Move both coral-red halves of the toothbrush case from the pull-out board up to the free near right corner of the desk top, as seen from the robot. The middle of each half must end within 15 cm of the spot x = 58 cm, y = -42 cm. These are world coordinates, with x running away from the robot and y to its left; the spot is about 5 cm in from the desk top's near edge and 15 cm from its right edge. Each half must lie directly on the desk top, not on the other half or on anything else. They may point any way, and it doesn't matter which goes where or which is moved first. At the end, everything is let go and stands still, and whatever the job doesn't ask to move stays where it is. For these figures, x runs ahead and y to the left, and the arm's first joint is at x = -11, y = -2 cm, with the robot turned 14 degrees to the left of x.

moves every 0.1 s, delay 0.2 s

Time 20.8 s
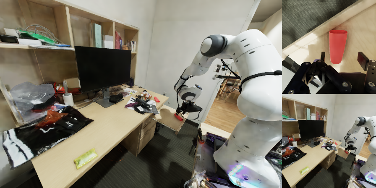C526 R614649459491597524406499466072e605493391

R500518511
R500509509
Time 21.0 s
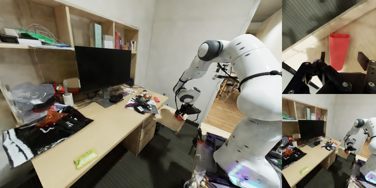C526 R614655459491597523406499466072e605498394

R500503507
R500500506501499500460
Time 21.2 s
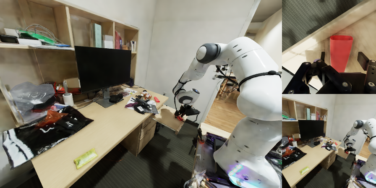C526 R614658460491597523406500466072e605501396

R500499504501499500460
R501500503501499500460
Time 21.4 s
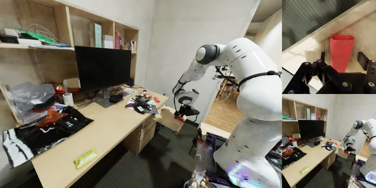C526 R614658461491597523406500466071e605502396

R501500501500500500460
R501501500500500500460
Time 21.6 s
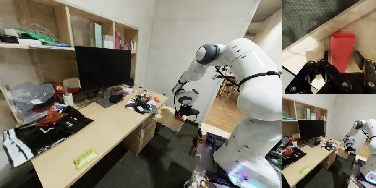C526 R613658462491597524406500466055e605502396

R500501500500500500460
R498490500500500500461
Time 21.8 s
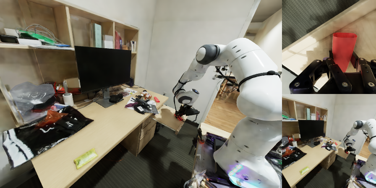C526 R614658462491597524406500466040e605502396

R496479502500500500461
R491456508500504500461
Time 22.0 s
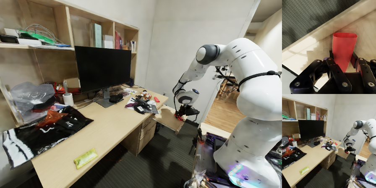C526 R614658462491597524406500466040e605502396

R486434514499509500490
R479425521499516500490
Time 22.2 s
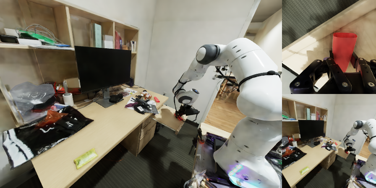C526 R614657464491597525406500466040e605501396

R476436512498515501490
R471441514497518502490
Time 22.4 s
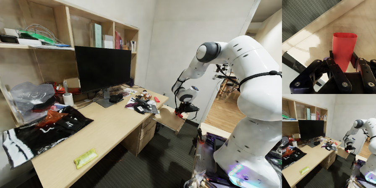C526 R614650469494596526405502470040e602498393

R480461503496515502490
R479469518496519501490
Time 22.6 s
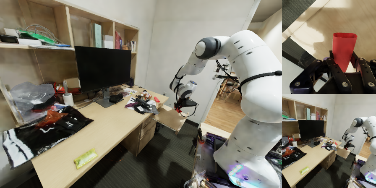C526 R609640475496596528403502477040e596493389

R475473534496523501490
R467480553496527501490
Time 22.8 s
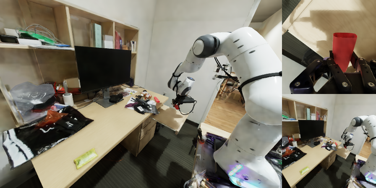C526 R606634478497596529401502484040e590491386

R461487569497529500490
R461499577498530499490
